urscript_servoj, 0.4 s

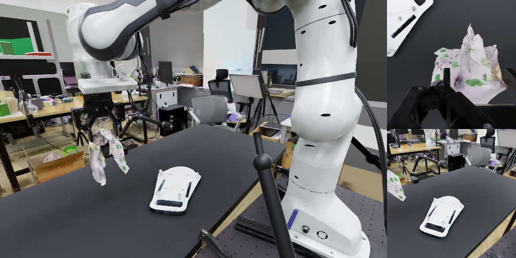R joints 0 14 39 -110 -9 121 43, 482 363 270, 0 0 -100, 1 100 0, 65. Camera -94 534 485, 68 -65 -33, -69 -72 0
servoj([0.0075, 0.2497, 0.6772, -1.9153, -0.1658, 2.1181, 0.7563])
rq_move(57)

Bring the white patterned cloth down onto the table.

servoj([0.1082, 0.4312, 0.6228, -1.9311, -0.3153, 2.2798, 0.8972])
rq_move(177)
